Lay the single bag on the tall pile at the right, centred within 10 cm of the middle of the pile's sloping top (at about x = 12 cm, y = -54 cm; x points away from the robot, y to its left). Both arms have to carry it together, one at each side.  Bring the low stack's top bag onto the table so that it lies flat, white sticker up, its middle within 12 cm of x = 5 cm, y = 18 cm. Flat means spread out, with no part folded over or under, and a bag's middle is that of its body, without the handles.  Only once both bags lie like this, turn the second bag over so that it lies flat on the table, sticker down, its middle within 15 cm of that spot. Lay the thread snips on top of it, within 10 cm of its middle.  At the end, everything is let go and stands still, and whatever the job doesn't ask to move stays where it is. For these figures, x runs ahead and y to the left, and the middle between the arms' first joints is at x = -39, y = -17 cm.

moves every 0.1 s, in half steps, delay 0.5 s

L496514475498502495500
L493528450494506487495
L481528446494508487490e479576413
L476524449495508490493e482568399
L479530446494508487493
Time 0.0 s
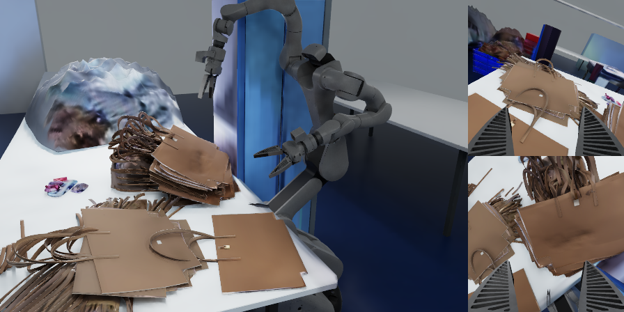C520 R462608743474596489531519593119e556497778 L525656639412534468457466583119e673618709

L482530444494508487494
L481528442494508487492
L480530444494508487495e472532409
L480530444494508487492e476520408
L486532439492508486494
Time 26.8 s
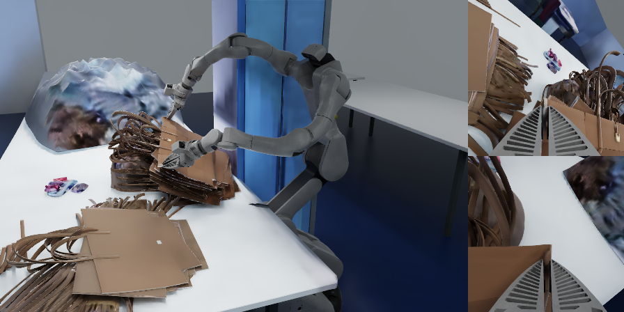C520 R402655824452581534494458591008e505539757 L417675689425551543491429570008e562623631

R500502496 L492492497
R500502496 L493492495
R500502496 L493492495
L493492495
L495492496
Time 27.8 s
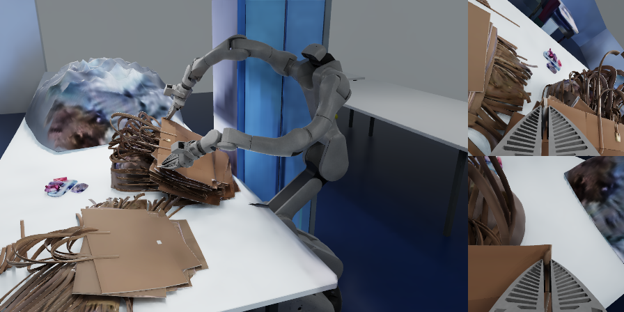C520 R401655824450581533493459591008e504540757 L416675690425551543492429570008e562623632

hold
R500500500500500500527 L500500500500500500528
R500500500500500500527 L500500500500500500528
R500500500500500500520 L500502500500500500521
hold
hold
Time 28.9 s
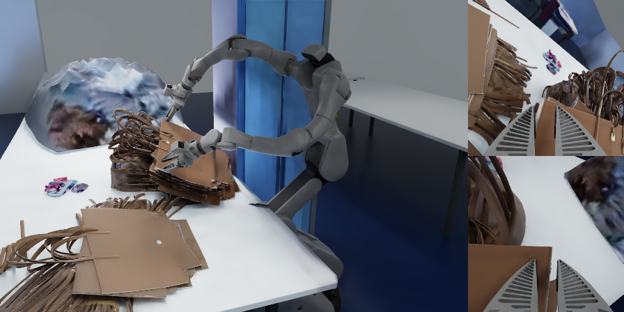C520 R401655824450581532493459591033e504540757 L416675690425550542492429570034e562623632

R536426471 L569430470
R522448480 L547460481
R505476493 L520498497
R500494500 L509508505
R500496500 L507506505
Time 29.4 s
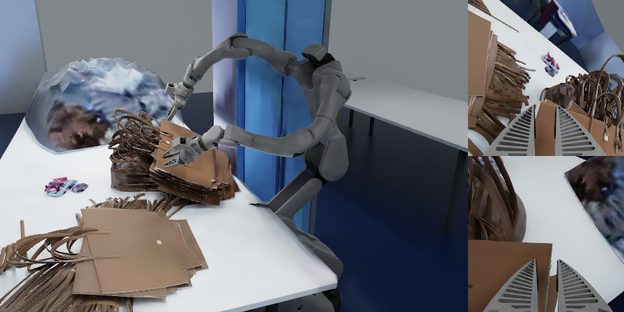C520 R405652823451581533493459591033e506538755 L419667687424549542492428569034e565624630

R500496500 L507506505
L507504505
L505502504
hold
hold
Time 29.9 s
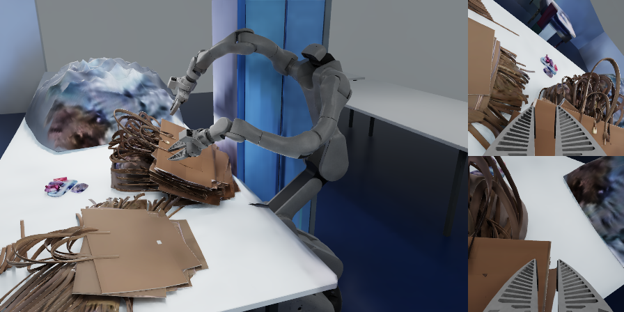C520 R408645820451581532493459591033e512533751 L425660683424549542492429570034e571624626

hold
hold
L509514482485508499500
L518528464473518499500
L517528447468522499500
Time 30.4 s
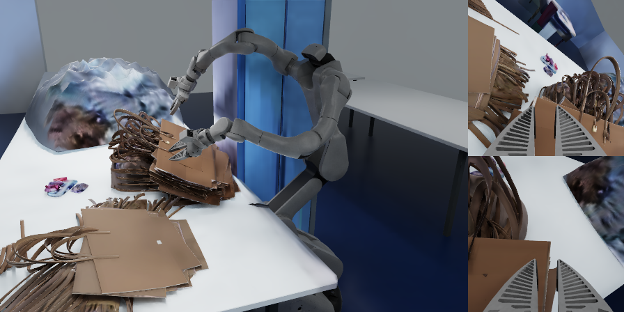C520 R408644820451581532493459591033e512532751 L426660684424550542492429570034e571623625

L517526442468520499500
L515526442468520501500
L516526444468522499500
L516524444470520500500
L514520443470520500500
L517524447468522499500
L516520446468520501500
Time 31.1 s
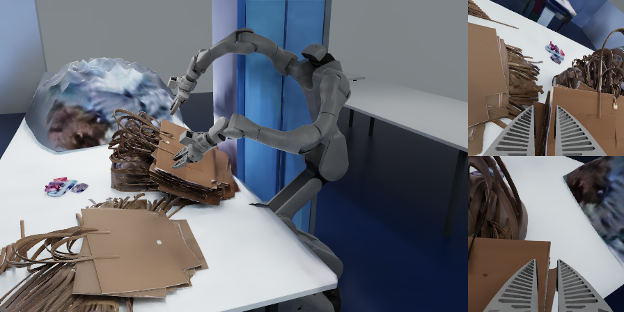C520 R408644820451581532493459591033e512532751 L432668676433561542504447585034e569615620

L516518446470520502500
L517520449470522500500
L515518448468522499500
L510514448470522502500
L509514452470522502500
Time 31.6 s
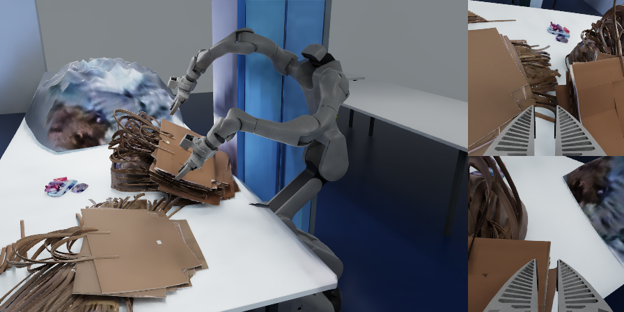C520 R408644820451581532493459591033e512532751 L437678664442573536521472593034e566603617

L509516452470522502500
L510514455471522502500
L511514453471522502500
L511518453470522502500
L512518455470522502500
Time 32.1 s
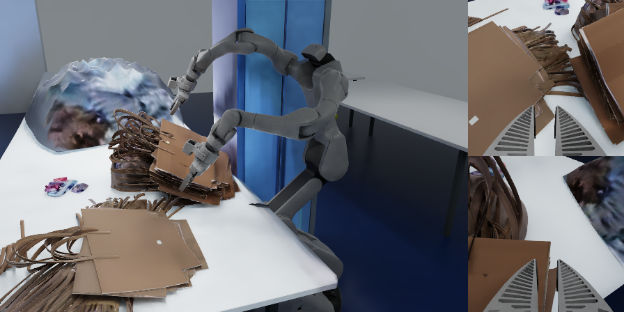C520 R408644820451581532493459591033e512532751 L444687651450583525540497592034e565595615

L511518457470524502500
L511518457470524500500
L511518457470524500500
L511518457470524500500
L513520458472522500496
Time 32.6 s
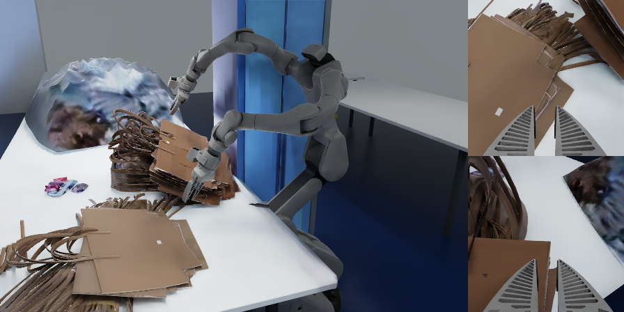C520 R408644820451581532493459591033e512532751 L449695639454588510557520580034e564590614

L513520460472522500500
L505532463475520499500
L495540468478518501500
L482544480489510500500
L476540491
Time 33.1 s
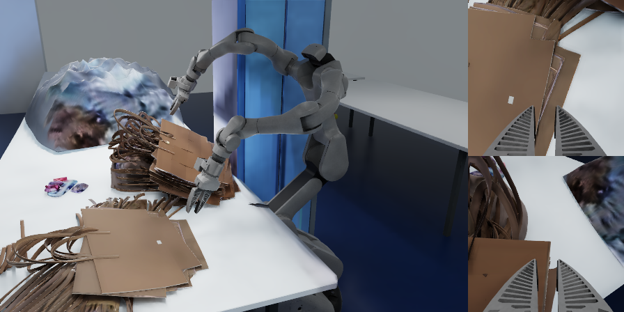C520 R408644820451581532493459591033e512532751 L454702626456590494572539558034e564588614

L476534495e485530518
L485520499e495522509
L495524502
L489522500
L487516500
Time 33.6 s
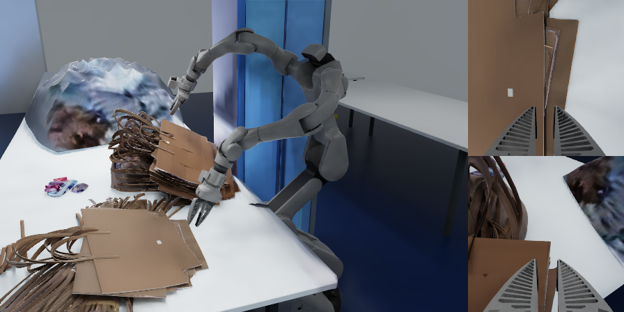C520 R408644820451581532493459591033e512532751 L455712618456588485578546542030e562591615

L489512502
L487510500
L487508500
L487508500
L487508500
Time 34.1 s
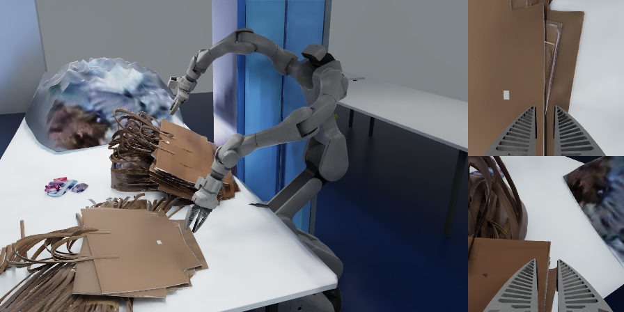C520 R408644820451581532493459591033e512532751 L452718617456588485578546542030e559595618

L489506500
L491500501
L494498500
L494496500
L494496500
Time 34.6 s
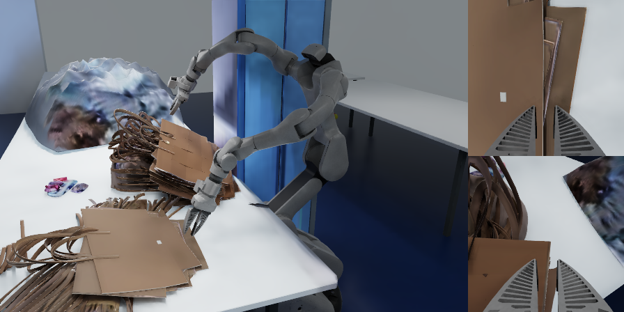C520 R408644820451581532493459591033e512532751 L451722616456588485578546542030e557597620

L494496500
L494498500
hold
hold
hold
hold
